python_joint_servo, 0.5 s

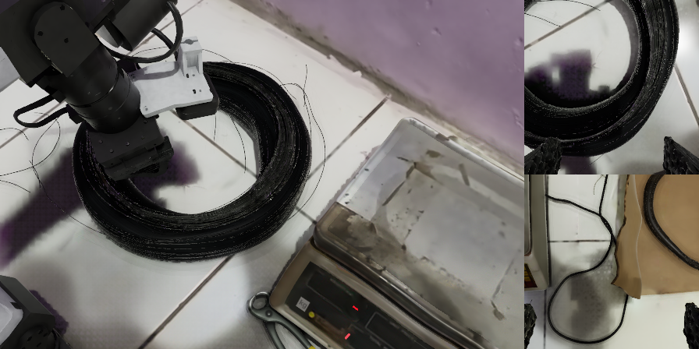R joints -14 76 100 -84 -6 -11, 275 -356 325, 50 0 -87, -1 -100 0, 94. L joints 2 75 77 -79 2 28, 248 318 212, 22 -1 -98, -43 -90 -8, 66. Camera 96 6 700, 37 34 -87, 67 -74 0
right.servo_j([-0.238, 1.331, 1.745, -1.468, -0.109, -0.200])
right.gripper.move(0.094)
left.servo_j([0.037, 1.300, 1.338, -1.379, 0.027, 0.484])
left.gripper.move(0.066)

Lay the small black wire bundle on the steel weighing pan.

left.servo_j([-0.107, 1.283, 1.154, -1.281, -0.067, 0.673])
left.gripper.move(0.050)
